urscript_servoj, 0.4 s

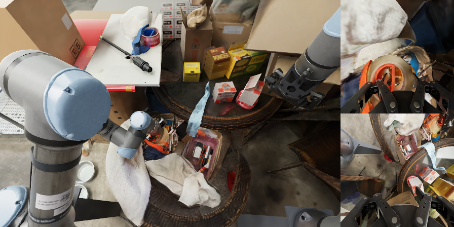R joints -42 -74 -115 -81 79 -87, 384 -330 275, 14 -13 -98, 71 71 1, 87. L joints -116 -134 -128 10 89 -79, 414 125 -114, 28 -15 -95, 75 -58 31, 76. Camera 35 6 739, 51 7 -86, 8 -100 -3
servoj([-0.7359, -1.2934, -2.0041, -1.4201, 1.3766, -1.5268]) # right
rq_move(2) # right
servoj([-2.0293, -2.3372, -2.2364, 0.1789, 1.5519, -1.3857]) # left
rq_move(32) # left

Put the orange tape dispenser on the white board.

rq_move(0) # right
servoj([-2.0288, -2.3321, -2.2390, 0.1764, 1.5519, -1.3853]) # left
rq_move(45) # left
